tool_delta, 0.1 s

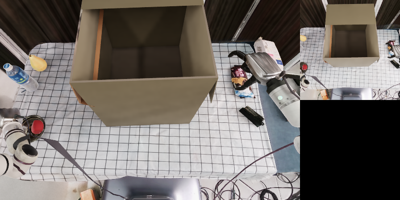R 288 574 352, -58 79 22, -21 -40 89, 105, tips -18 63 141, -24 158 141, -27 81 82, -41 81 70, -57 80 61. L -593 755 205, -54 81 -23, -39 0 92, 45, tips -16 86 124, -5 124 148, 9 80 89, 27 80 84, 43 78 76. Camera 882, -1 92 40, 100 2 0

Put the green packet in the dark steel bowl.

R500500500500500500501i500500500 L498499503500500500455t500500500i500500500
